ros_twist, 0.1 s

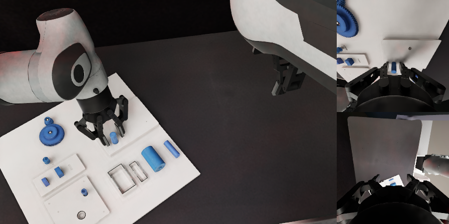R 339 -252 316, 2 -1 -100, -100 -3 -2, 85. L 417 53 42, -31 -15 -94, 42 -91 1, 34. Camera 1 -6 797, 51 -10 -85, -20 -98 0

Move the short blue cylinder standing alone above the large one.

right_twist: {linear: {x: 0.000, y: 0.000, z: 0.000}, angular: {x: 0.00, y: 0.00, z: 0.00}}
right_gripper: {position: 0.085}
left_twist: {linear: {x: 0.012, y: -0.006, z: -0.012}, angular: {x: -0.02, y: -0.02, z: 0.02}}
left_gripper: {position: 0.031}
